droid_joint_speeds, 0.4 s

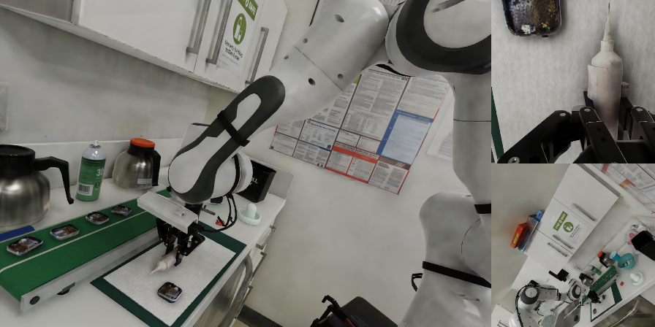R joints 48 27 -20 -129 18 152 77, 481 232 18, -2 0 -100, 91 42 -2, 27. Camera 35 532 432, 69 -69 -23, -63 -72 29

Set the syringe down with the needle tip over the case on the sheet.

[0.16, -0.39, -0.16, -0.37, -0.22, 0.01, 0.08, 1.00]
